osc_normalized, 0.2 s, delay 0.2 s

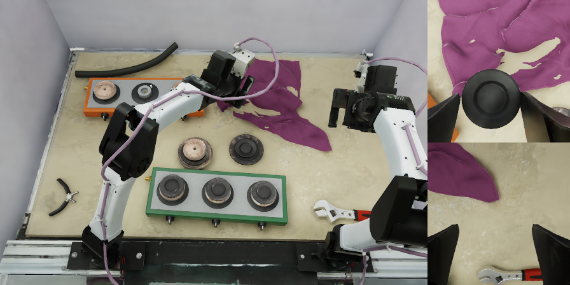R 337 -355 163, 54 -8 -84, -15 -99 0, 87. L 483 -42 118, 63 -48 -61, -61 -79 0, 69. Camera -175 32 962, 49 -1 -87, 1 -100 1

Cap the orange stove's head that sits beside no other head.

[0.000, 0.000, 0.000, 0.000, 0.000, 0.000, -0.99, 0.091, -0.057, -0.086, -0.027, -0.035, -0.005, -0.28]
